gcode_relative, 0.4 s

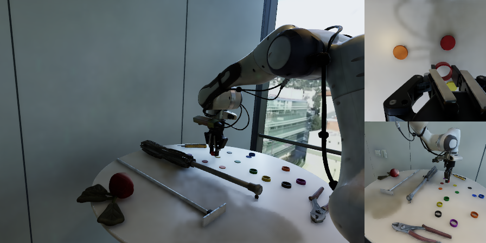R 609 -273 44, 3 -1 -100, 99 -11 3, 33. Camera 18 470 347, 74 -66 -16, -66 -75 4

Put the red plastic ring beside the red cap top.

G91 G1 X-1.0 Y0.0 Z-1.7 A-0.1 B-0.2 C0.4 S0.3
